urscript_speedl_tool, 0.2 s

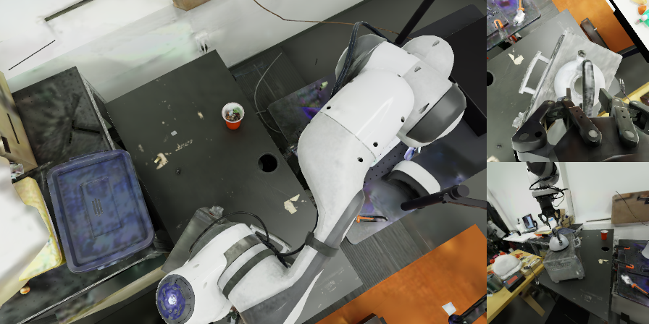R 18 825 -85, 33 94 -5, -11 -2 -99, 49. Camera 1187, 0 97 26, 100 0 0

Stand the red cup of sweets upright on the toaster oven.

speedl(in_tool([-0.030, -0.147, -0.029, -0.12, 0.09, 0.13]), a=5)
rq_move(85)
